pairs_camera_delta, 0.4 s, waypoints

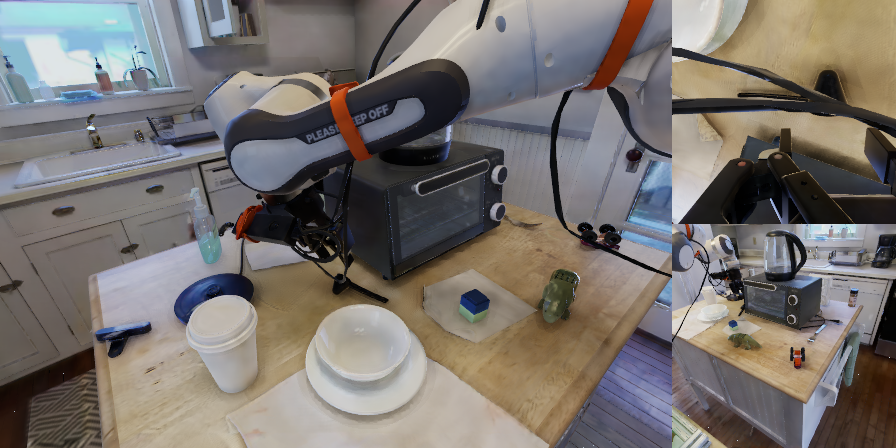R 1 66 615, 46 72 52, -72 -5 69, 56. Camera 418, -5 -88 -47

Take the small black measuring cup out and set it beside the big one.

position x=+17 y=+33 z=+29 rotation rx=+0.0 ry=-0.6 rz=+0.5
